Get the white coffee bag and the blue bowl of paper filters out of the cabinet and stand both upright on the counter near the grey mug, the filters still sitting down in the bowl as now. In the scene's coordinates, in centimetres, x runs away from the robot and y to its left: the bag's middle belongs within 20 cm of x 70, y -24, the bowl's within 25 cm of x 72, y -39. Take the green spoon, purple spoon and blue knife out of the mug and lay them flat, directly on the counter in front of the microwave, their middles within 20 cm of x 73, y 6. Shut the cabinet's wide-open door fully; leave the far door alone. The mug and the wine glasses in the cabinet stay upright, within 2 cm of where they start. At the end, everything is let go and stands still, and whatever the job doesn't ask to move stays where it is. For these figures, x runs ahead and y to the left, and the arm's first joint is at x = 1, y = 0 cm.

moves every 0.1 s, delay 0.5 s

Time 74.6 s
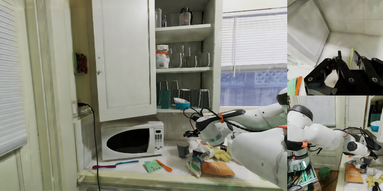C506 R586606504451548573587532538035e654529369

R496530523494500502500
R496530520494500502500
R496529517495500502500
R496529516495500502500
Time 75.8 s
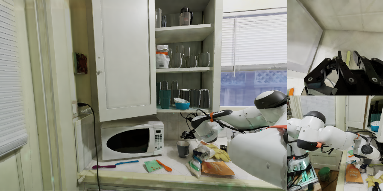C506 R585617521448555565585541533035e645535383

R495523503
R496523502
R496522502
R496522502
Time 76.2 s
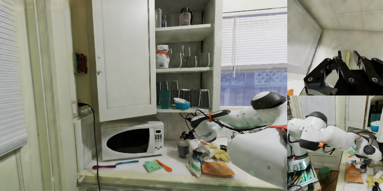C506 R585619523448557564585542532035e643535384

R496519503
R496513503
R498507502
hold
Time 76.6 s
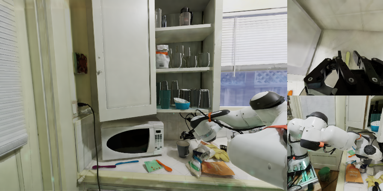C506 R585619524448557563585542532035e642536385

R502499500
R501497499
R500497498
R499498498
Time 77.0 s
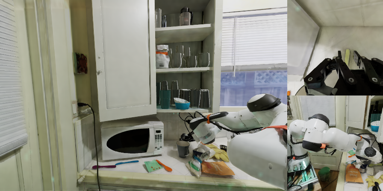C506 R584624524447558562585544531035e641538387

R499498498
R499498498
R499498498
R499498498
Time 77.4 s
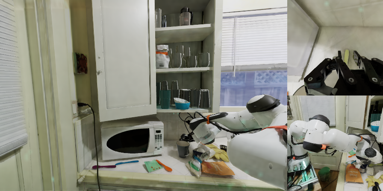C506 R584625525448558563585543531035e641539387

R499498498
R500498498
R500498498
R500499497
R500499497
R501499497
R501499498
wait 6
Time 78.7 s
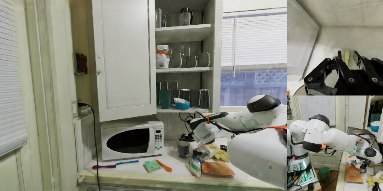C506 R584625524447558562585543531035e641539387

R498505503498500498500
R497509506495500495500
R496513508493499493500
R496516512492500491500
R497515515492501491495
R497514516492501491495
R498514514493501492495
R499515512494501492500
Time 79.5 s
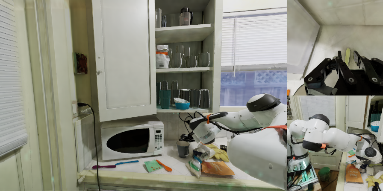C506 R583626523447559561585543532035e640537388

R499515509495501493500
R499516507495501494500
R499514506496501496500
R498513506496501496500
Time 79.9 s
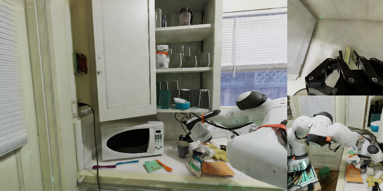C506 R581630525451567555587539530030e632534392

R498514505496501496500e480500510
R498513504497501497500
R497511505498501498500
R497508504499500498491
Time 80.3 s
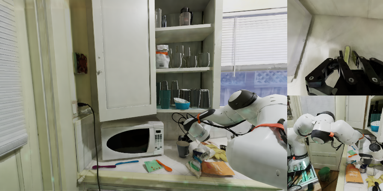C506 R581632526455572552589535529029e626532395

R498508504499500498491
R499508503499500498494
R499507503
R498507503
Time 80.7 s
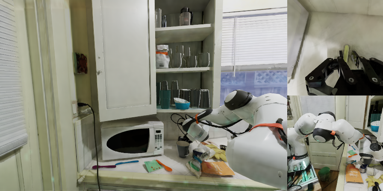C506 R580635526456575550590534527029e624531396

R498506504
R498504503
R498502502
R500502501
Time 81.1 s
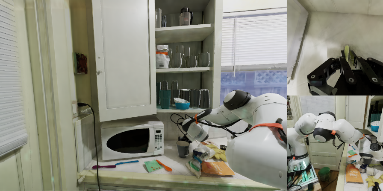C506 R580635527457575550590534527019e623531397

hold
R501503500500501501480
R500503500500500501480
R499503500500500501483
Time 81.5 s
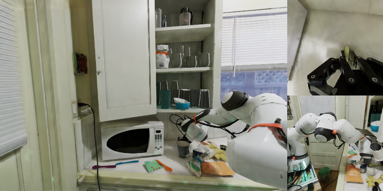C506 R580636527458576550591532528019e621531398

R499503500501500501493
R499503500501500501493
R499503500501500501493
R499503500
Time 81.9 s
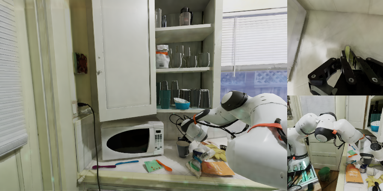C506 R580636528458576549591532527012e621532398

R499503500
R499502500
R499502500
R499502500
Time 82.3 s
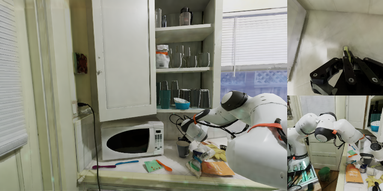C506 R580636527458576549591532527007e621532398

R499502500
R499502500
R499502500
R499502500
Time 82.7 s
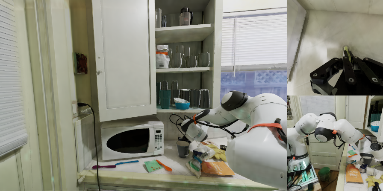C506 R580637527458576549591533527007e621532398

R499502500
R503498505504500497493
R506494510506500495493
R510490516510500492493
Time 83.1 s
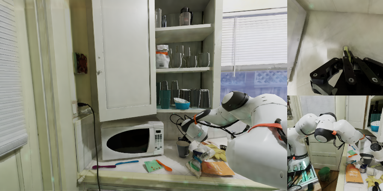C506 R580637528457576550590534526007e621532398

R511486520513499490493
R512480522516499487493
R511476522518499485493
R508470517519499482493
R506466511519498481493
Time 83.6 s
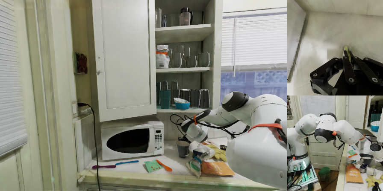C506 R581636529458575552591532527007e621533398

R503462502518497480493
R502457495516497480493
R503454488514496480493
R503451483513496481493
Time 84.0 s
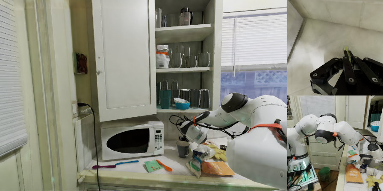C506 R585632534466570563594519530007e621534398

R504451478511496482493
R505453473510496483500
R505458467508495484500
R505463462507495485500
